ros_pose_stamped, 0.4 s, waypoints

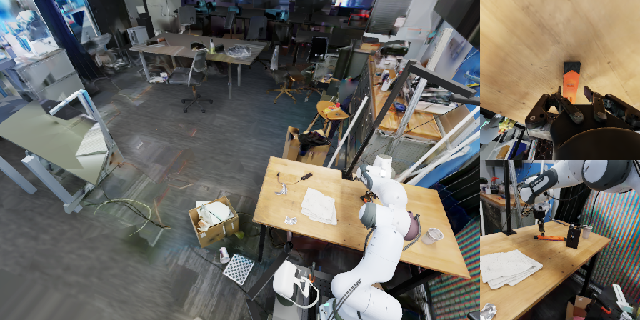R 693 -156 43, -17 -17 -97, 74 -67 -1, 60. Camera -365 410 1286, 66 22 -72, 32 -95 0
pose: {position: {x: 0.6929, y: -0.1559, z: 0.0427}, orientation: {x: 0.908, y: 0.401, z: -0.114, w: 0.045}}
gripper: {position: 0.0605}

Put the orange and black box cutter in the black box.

pose: {position: {x: 0.6881, y: -0.1613, z: 0.0134}, orientation: {x: 0.908, y: 0.401, z: -0.113, w: 0.047}}
